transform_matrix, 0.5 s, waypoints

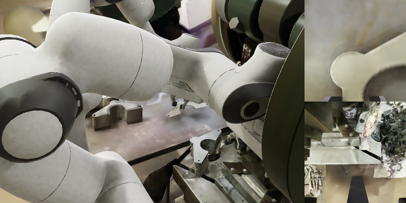R 334 -226 310, 1 1 -100, -2 -100 -1, 78. L 479 361 39, -28 -19 -94, 49 -87 3, 25. Camera -148 -672 906, 36 73 -58, 90 -45 -1
right matrix: 1.000 -0.015 0.011 0.334 -0.015 -1.000 0.008 -0.226 0.011 -0.008 -1.000 0.310; gripper: 0.078
left matrix: 0.826 0.490 -0.278 0.479 0.455 -0.871 -0.185 0.361 -0.333 0.027 -0.942 0.039; gripper: 0.025

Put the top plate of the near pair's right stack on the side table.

left matrix: 0.821 0.505 -0.267 0.488 0.478 -0.863 -0.165 0.366 -0.314 0.008 -0.950 0.021; gripper: 0.019
